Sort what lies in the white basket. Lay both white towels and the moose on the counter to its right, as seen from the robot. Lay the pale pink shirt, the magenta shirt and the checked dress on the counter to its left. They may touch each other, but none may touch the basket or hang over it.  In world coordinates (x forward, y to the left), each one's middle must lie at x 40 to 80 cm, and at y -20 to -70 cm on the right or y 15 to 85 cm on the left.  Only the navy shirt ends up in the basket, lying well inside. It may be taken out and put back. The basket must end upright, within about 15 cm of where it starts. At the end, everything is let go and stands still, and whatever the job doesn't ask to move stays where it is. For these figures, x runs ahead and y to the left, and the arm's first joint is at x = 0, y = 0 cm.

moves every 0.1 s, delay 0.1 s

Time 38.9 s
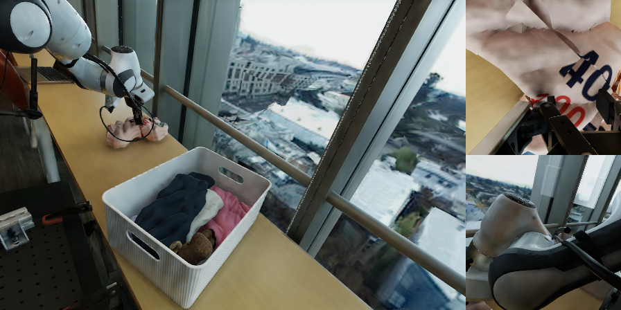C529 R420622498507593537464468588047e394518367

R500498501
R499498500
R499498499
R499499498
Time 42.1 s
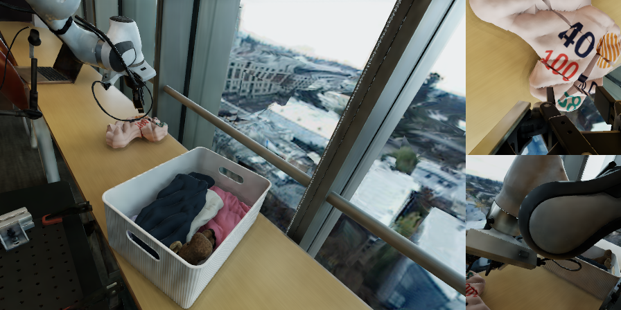C529 R424597486507594534474469592047e393495358

R515473454495508505505
R515479457496507504500
R516482458496507504500
R517483458497506503500
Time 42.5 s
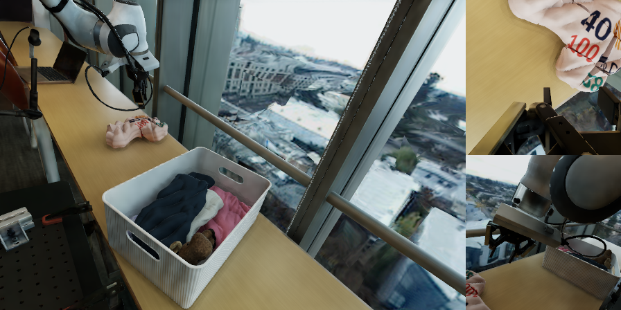C529 R430588473506596528484473595053e394483349

R518484458497506503500
R518485459497505503500
R518487459498505503500
R518487460498504503500
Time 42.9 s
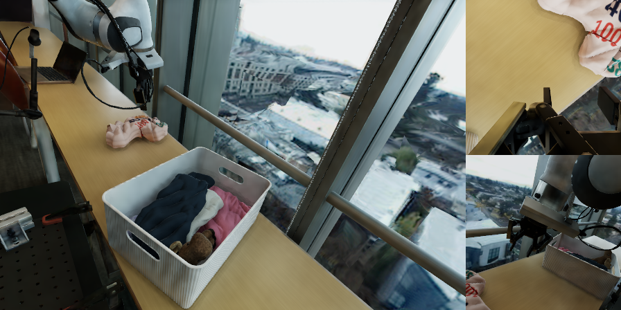C529 R436584460505597524492476597053e395476342

R518489460498504502500
R519489460498503502500
R519490460499502502500
R519490461499501502500
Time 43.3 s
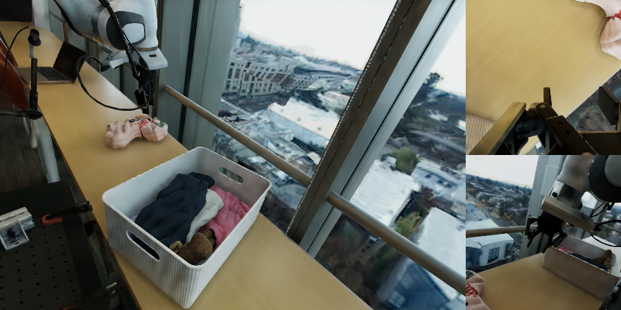C529 R443582447505598521499479598053e395470335

R520491461499501502500
R521491462
R521491462499500501500
R521491463499500501500
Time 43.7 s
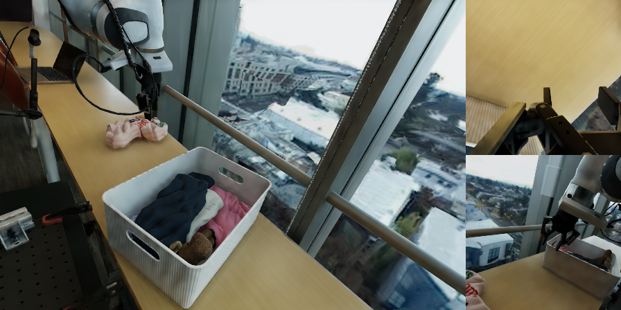C529 R449580434504598519505481598053e395466328

R521491463500500501500
R521491464500500501500
R522491464500501501500
R522491465499501501500
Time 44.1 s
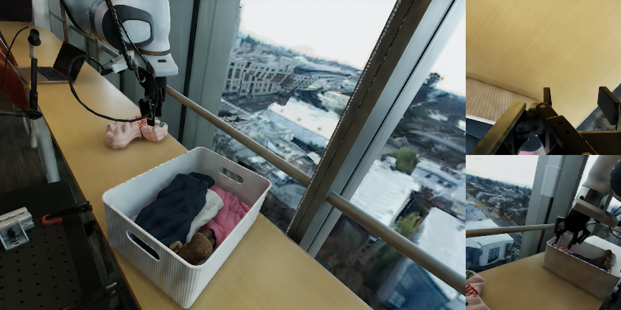C529 R456580421503598517509483598053e395463321

R523491465499501501500
R523491466499500501500
R524491466500500501500
R525490466500501501500
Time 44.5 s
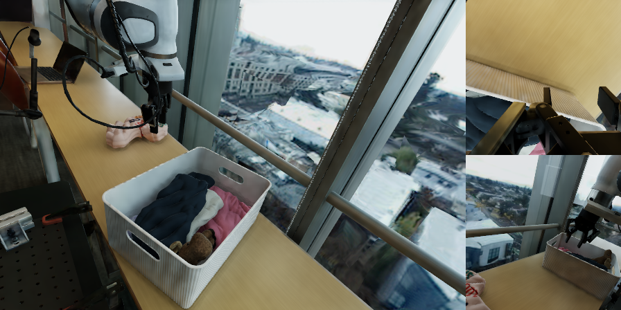C529 R462579408502599515514485598053e395460315

R525490466500501500500
R525490466499501500500
R525490466499501500500
R526490465499501500500
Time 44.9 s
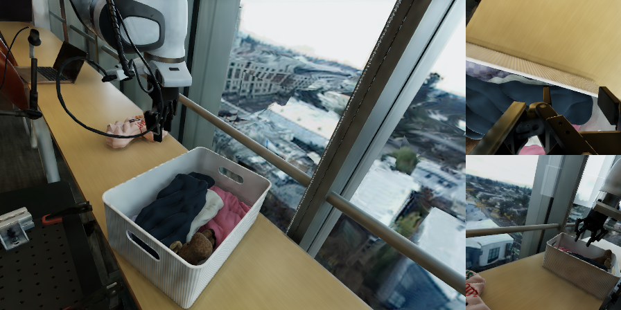C529 R468578396501599513520487597053e395459310

R528490465499501500500
R529490464499501499500
R529490465498501499500
R529490464498501499500
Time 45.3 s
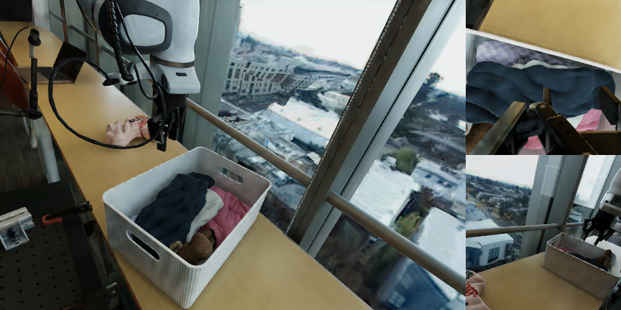C529 R474577383499599512526488596053e395458306

R530490464497501499500
R531490463497502498500
R532490463497502498500
R532490463497502498500
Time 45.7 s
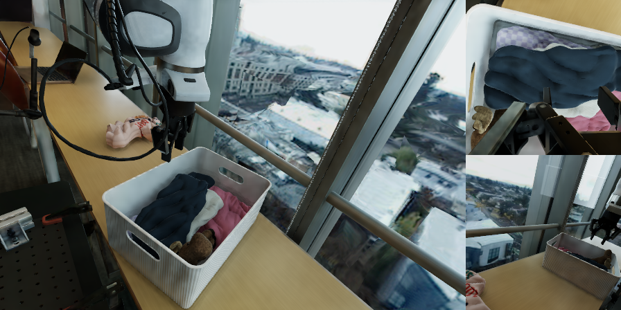C529 R480576371499599510532491594053e395457302

R533490463497501498500
R533490462497501498500
R534490462497502498500
R534490462497502498500
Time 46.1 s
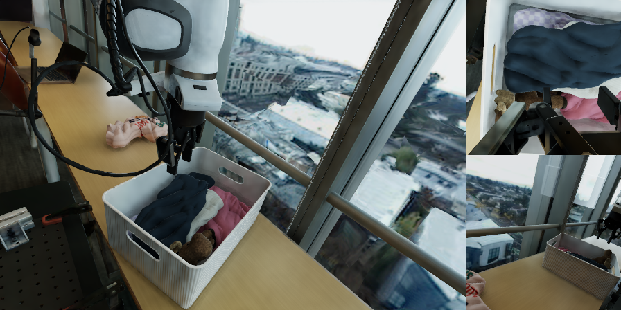C529 R487576358498600508538493592053e395457299

R535489462496502498500
R536489462496502498500
R537488462496502498500
R539487462496502498500
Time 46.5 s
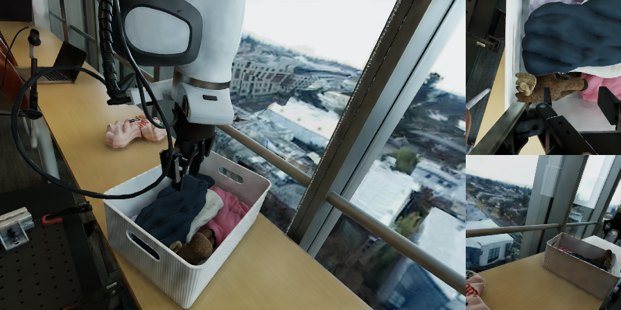C529 R492575346498600507544495590053e396457297

R539487464495501498500
R537488468495500498500
R535489474495500498500
R530492484496498498500
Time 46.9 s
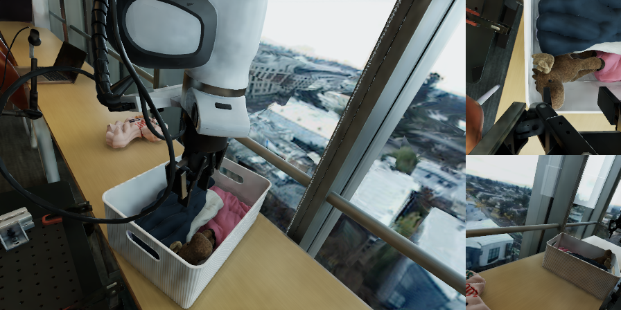C529 R497574334498600505549496587053e397457296

R529493487496498498500
R529494489496498498500
R529494489496498498500
R529494489495497498500
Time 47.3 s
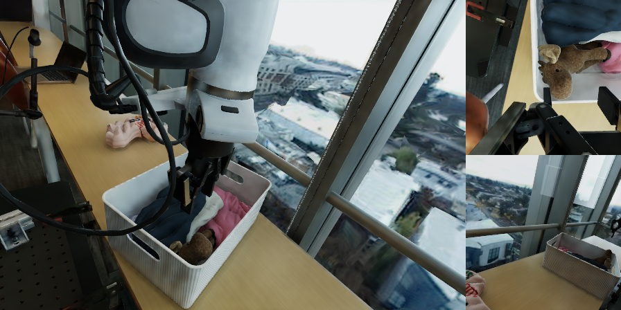C529 R499573330498600505552497586053e397457295

R529495489495497498500
R528495490495497498500
R528495490496497498500
R528495490496497498500
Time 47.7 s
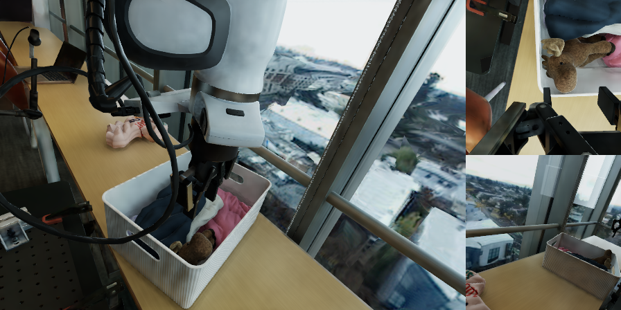C529 R501573327498600504553497585053e398457295

R527495493496496498500
R525495496496496498500
R524495498496496498500
R523495499496496498500
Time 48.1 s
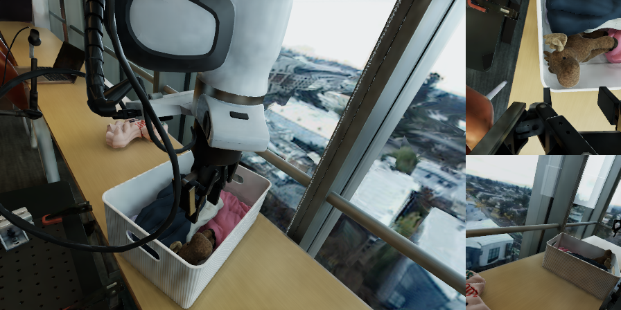C529 R502573325498600504554498584053e398457295

R523495499496496498500
R523495499496496498500
R522495499497496498500
R519495500498497498500
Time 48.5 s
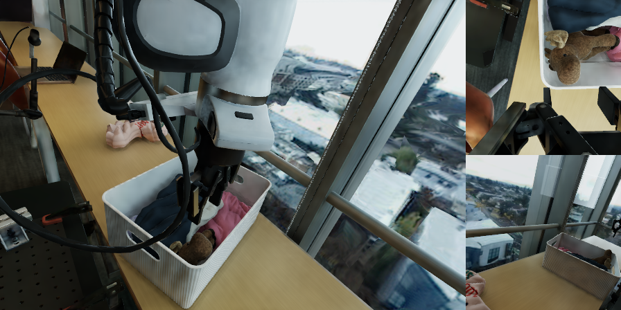C529 R504573325498600502552499585053e399457296

R514494502
R508494502
R502495502
R499497502
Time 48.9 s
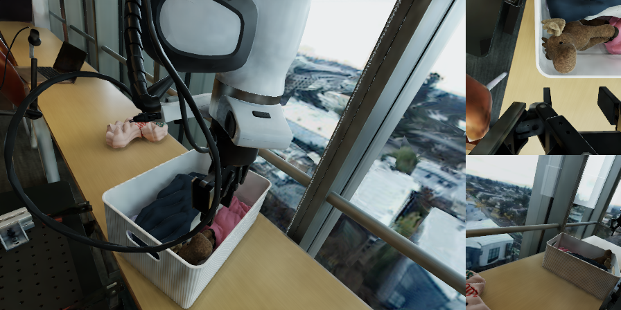C529 R508572325499600500550500587053e402458298

R497498501
R497499500
R497499500
R497499500
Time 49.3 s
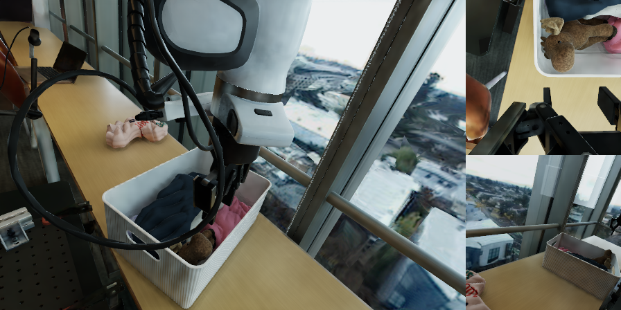C529 R509572325500600500550500587053e402458298

R497499500
R497499501
R497499501
R497499500
R497499500
R496500500
R497501500
R498501500
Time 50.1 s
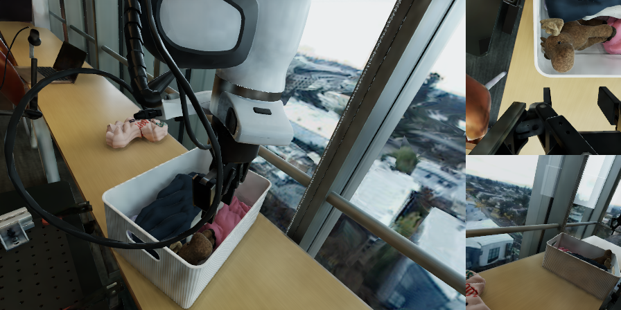C529 R508571325500600501550500587053e402458298

hold
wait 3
R500512502
R498524504
R497536505
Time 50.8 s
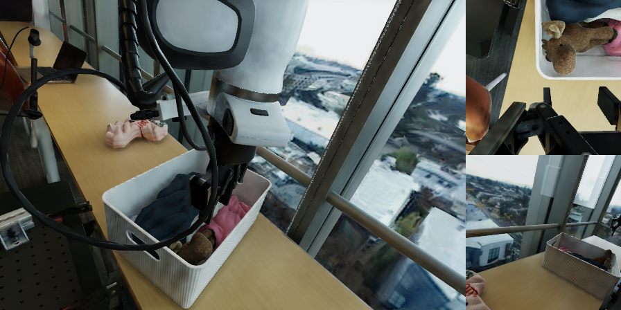C529 R507572325499600501550500587053e401458298

R498545506
R500550507
R502551507
R504538505
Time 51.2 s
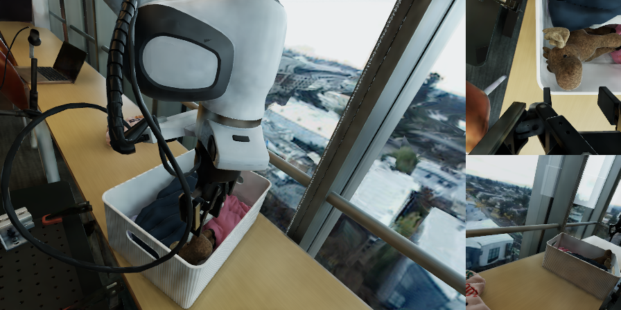C529 R504583326499600500550500587053e403459300

R506534503
R508530502
R508529502
R508525501
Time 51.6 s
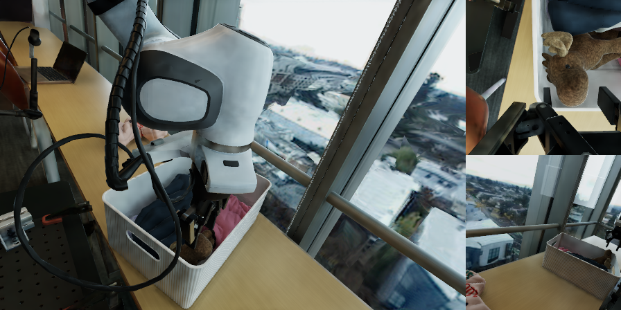C529 R504592327499600500550500586053e407461304

R507523501
R507520501
R507518501
R507518501
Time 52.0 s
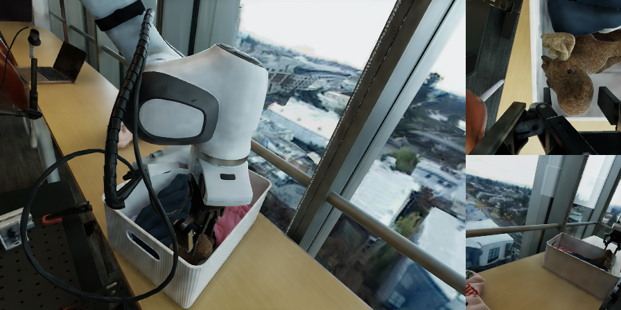C529 R504597327499600500550500586053e410463306

R507517500
R507517500
R507517500
R507514500500500499460
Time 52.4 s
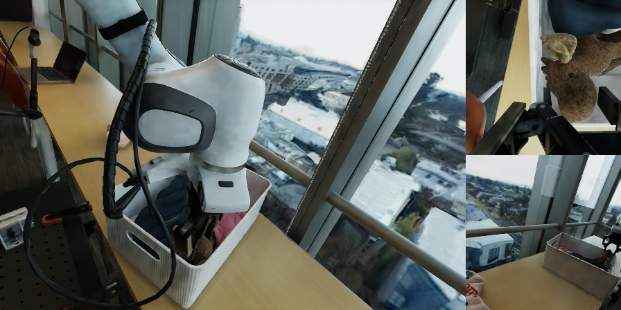C529 R504600327499600500550500586053e411464307

R507511501500500499460
R507509501501500499460
R507507501501500499460
R507507501501500499464
